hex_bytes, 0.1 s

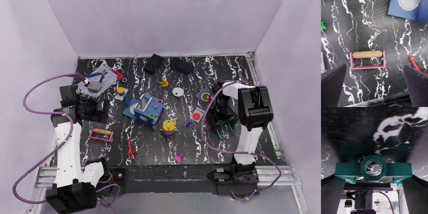R 315 950 414, 10 94 -32, 97 -2 24, 85. L -289 757 406, 16 77 62, 97 0 -25, 86. Camera 962, -1 87 50, 100 1 0

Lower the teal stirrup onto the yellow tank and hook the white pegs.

8037FA8037DB8027F001F800800800800800800005
